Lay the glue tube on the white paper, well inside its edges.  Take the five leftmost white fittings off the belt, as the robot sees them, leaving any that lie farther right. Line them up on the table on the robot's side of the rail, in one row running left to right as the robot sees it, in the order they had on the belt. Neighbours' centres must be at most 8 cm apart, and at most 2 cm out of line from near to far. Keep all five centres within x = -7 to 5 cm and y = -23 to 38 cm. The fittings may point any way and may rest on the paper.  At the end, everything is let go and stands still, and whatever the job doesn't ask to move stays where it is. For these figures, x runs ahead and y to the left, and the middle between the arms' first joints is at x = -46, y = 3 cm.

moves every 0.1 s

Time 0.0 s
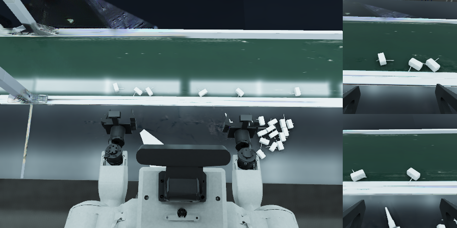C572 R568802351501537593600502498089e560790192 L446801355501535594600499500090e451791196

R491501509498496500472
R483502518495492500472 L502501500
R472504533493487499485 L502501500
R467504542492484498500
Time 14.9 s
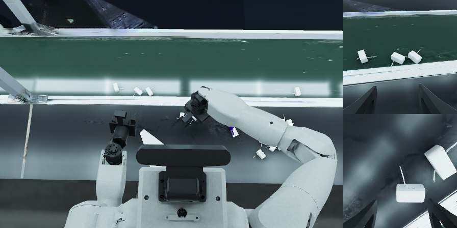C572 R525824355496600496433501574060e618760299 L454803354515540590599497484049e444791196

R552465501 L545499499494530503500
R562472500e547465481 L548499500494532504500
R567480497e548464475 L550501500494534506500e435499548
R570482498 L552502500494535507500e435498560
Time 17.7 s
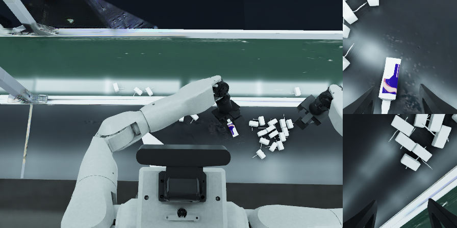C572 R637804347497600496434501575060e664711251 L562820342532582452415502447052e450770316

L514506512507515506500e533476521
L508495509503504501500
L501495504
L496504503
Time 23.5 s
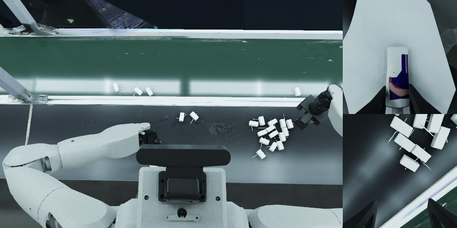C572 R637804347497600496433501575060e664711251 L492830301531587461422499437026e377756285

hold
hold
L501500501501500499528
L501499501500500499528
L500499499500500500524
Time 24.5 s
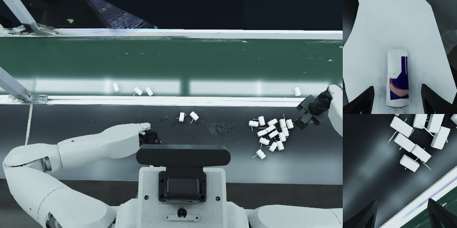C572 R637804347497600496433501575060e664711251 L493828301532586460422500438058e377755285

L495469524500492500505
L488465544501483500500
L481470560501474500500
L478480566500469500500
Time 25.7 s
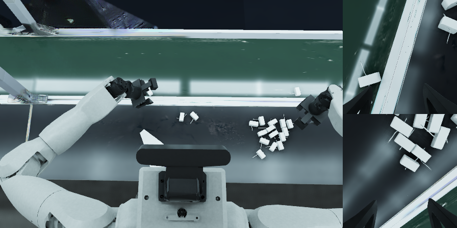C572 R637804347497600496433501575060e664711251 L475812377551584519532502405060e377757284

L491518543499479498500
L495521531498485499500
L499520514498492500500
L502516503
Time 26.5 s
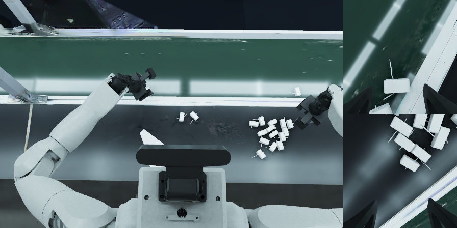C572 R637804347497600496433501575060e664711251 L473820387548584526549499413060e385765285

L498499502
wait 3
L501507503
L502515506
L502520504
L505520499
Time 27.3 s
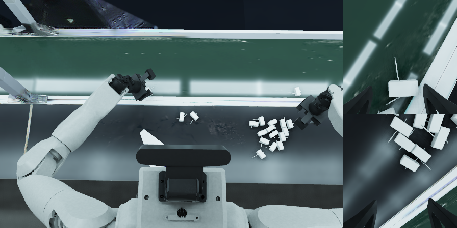C572 R637804347497600496433501575060e664711251 L472826389547584527550500413060e386766285

L503515499
L502511499
L500507499
L501503499
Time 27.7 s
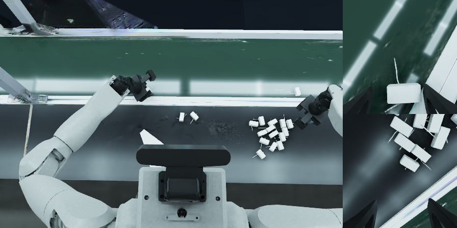C572 R637804347497600496433501575060e664711251 L472829389547584527550500413060e388767285

L502501499
L502501499
L502501499
hold
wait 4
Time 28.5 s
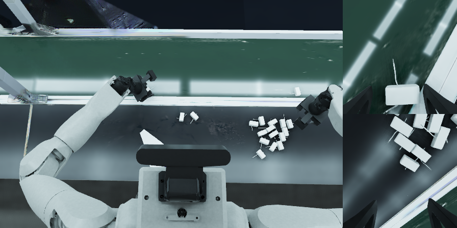C572 R637804347497600496433501575060e664711251 L473829389547584527549500413060e388767285

L500499500500500500460
L500499500500500500460
L500499500500500500460
L500499500500500500463
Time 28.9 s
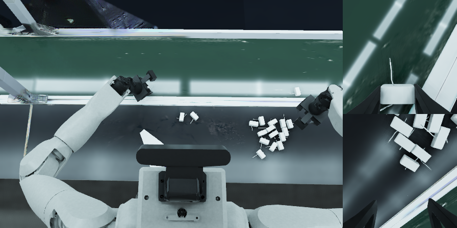C572 R637804347497600496433501575060e664711251 L473829389547584527549500413038e388767285

L500499500500500500463
L500499500500500500463
L501489498
L502478497
L513468483500505499490
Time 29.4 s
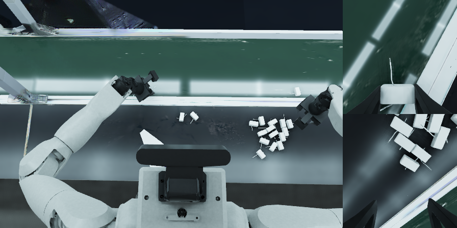C572 R637804347497600496433501575060e664711251 L476825387548584526548500412038e387766285

L518462473500509499490
L527473457500515500490
L534483450501519501490
L536501448500520500490
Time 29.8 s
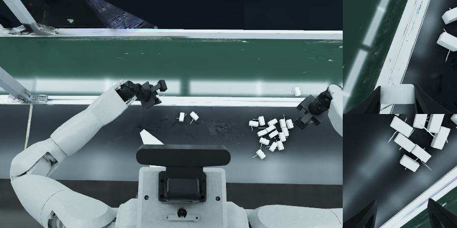C572 R637804347497600496433501575060e664711251 L487816370552584516528500404038e382763284

L534511452500518500490
L522522468500513500490
L515525481500510499490
L508521493500505499490
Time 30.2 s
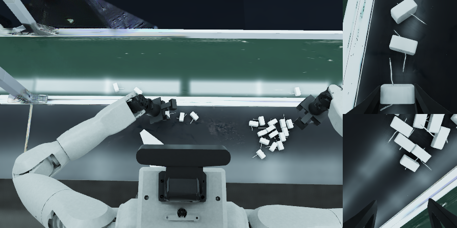C572 R637804347497600496433501575060e664711251 L495825356554584505510500401038e383764284

L501517500
L500510502
L500507501
L501503500
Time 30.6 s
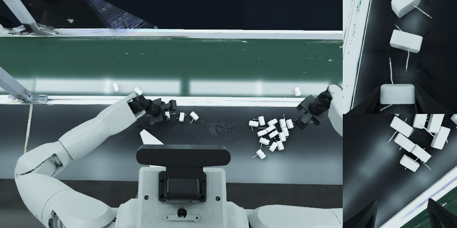C572 R637804347497600496433501575060e664711251 L495829357555584505510500400038e385765284

hold
hold
hold
L501499500500500500524
L501499500500500500524
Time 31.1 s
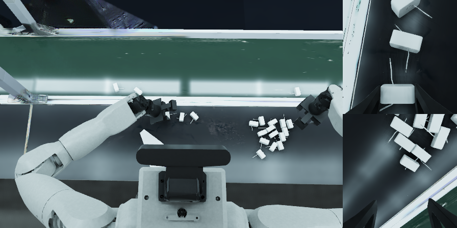C572 R637804347497600496433501575060e664711251 L495829357555584505510500400048e385765284

L500499500500500500522
L500499501500500500505
hold
hold
L498489501
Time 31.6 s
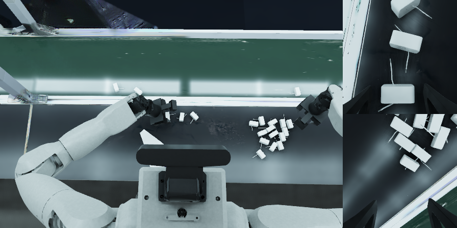C572 R637804347497600496433501575060e664711251 L495829357555584505510500400061e385765284

L496478503
L486470511501493498500
L473464524501485496500
L458474532502477495500
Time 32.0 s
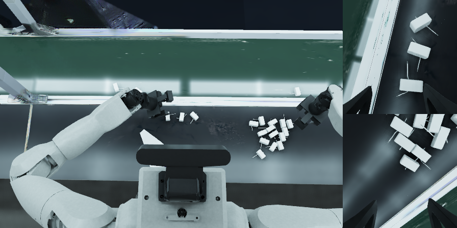C572 R637804347497600496433501575060e664711251 L491814365559580515523502403061e381763281

L453487530502474494500
L453501524501473493500
L455509522500473493500
L457512526502474493500
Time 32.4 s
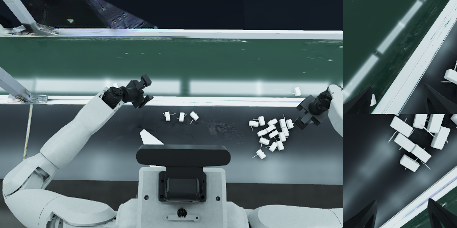C572 R637804347497600496433501575060e664711251 L474810378556573539556502417061e377765271

L459514527503475494500
L471519519502481495500
L483523510501488496500
L494522503500494497500e504505496
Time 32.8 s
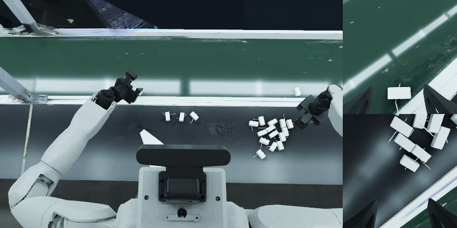C572 R637804347497600496433501575060e664711251 L460816389546567558578501437061e381771263

L499518500e501501500
L500510498
L498500503
L498496504
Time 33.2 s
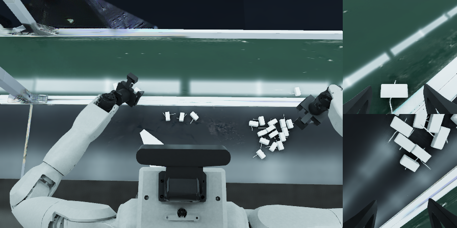C572 R637804347497600496433501575060e664711251 L461821387546568557578499438061e382772263

L499498502
L498499501
L498499501
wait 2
L498505503
L497511506
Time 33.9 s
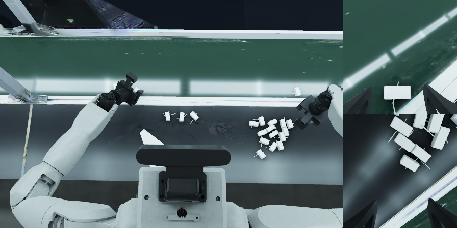C572 R637804347497600496433501575060e664711251 L459821389546567558579500438061e382772263

L497516505
L501519501
L505517497
L504513497
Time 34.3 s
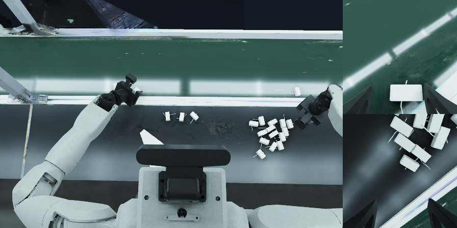C572 R637804347497600496433501575060e664711251 L458827390545567558579500438061e383773264

L502506498
L501503498
L502501498
L502501499
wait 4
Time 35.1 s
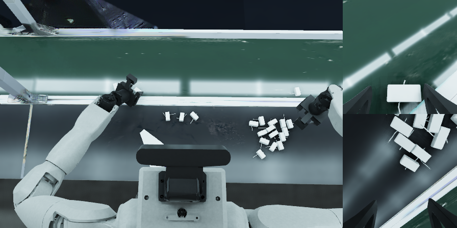C572 R637804347497600496433501575060e664711251 L459828390546567558579500438061e383773264

L500500500500500500460
L500500500500500500460
L500499500500500500460
L500499500500500501463
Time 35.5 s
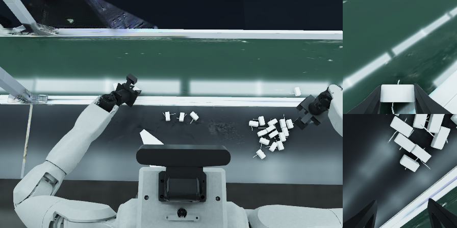C572 R637804347497600496433501575060e664711251 L459828390546567558579500438038e383773264

L500500499500500500463
L499500500500499500463
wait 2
L501488499
L503478497
L514467484500503500490
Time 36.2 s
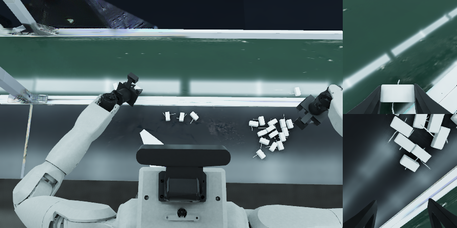C572 R637804347497600496433501575060e664711251 L462822389547567558578499438038e383772263

L521465471500506500490
L530476455500510500490
L536490446500511501490
L537508445499511501490
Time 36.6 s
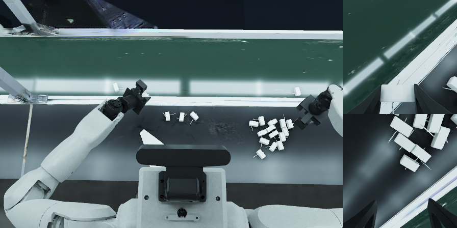C572 R637804347497600496433501575060e664711251 L474812373554566552570501428038e378769259

L536519447498511501490
L523526464499508501490
L514528479500506500490
L505523492
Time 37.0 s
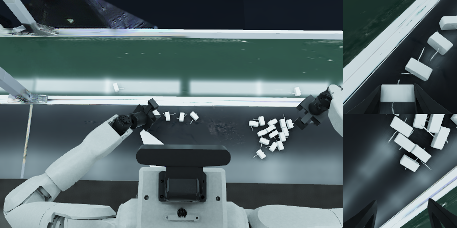C572 R637804347497600496433501575060e664711251 L483823358558568545561500421038e378770255

L499519499
L500511501
L501508500
L501504499
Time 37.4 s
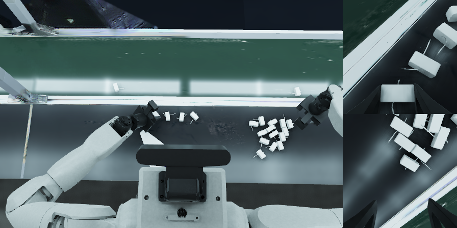C572 R637804347497600496433501575060e664711251 L482828359558568545561500421038e379771254

L501502499
hold
hold
L500500499500500499524
L500499499500500499524
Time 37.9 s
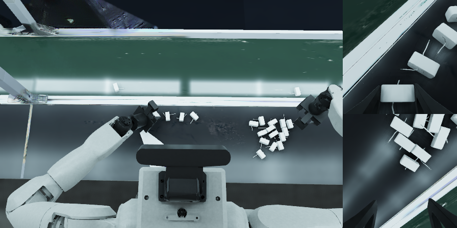C572 R637804347497600496433501575060e664711251 L482827359558567546561500421048e379771254

L500500499500500500521
hold
hold
hold
L497489502
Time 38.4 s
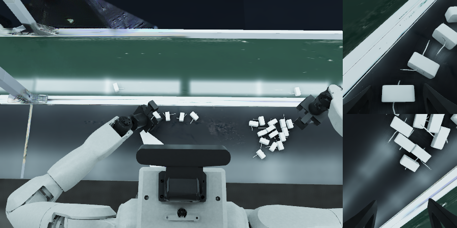C572 R637804347497600496433501575060e664711251 L483827359558567545561500421060e379771255

L495479503
L485470511498502502500
L471468519497505504500
L457470533498506507500
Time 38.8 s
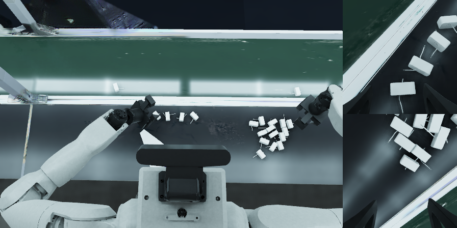C572 R637804347497600496433501575060e664711251 L478817361560570538556497417060e375766259

L448475539498507509500
L445486540497508510500
L445491539497508509500
L444496540496508509500
